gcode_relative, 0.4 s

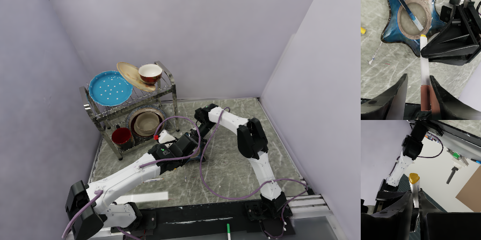R 271 31 160, -53 71 -47, -50 -70 -51, 11. L 227 49 196, 63 -14 -77, 49 -69 53, 33. Camera -97 78 850, 63 -2 -78, -7 -100 -3

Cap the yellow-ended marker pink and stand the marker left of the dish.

T1 G91 G1 X-12.0 Y6.8 Z13.7 A1.2 B2.6 C0.6 S0.0
T2 G91 G1 X-3.1 Y16.1 Z6.4 A2.0 B1.2 C-1.6 S36.3
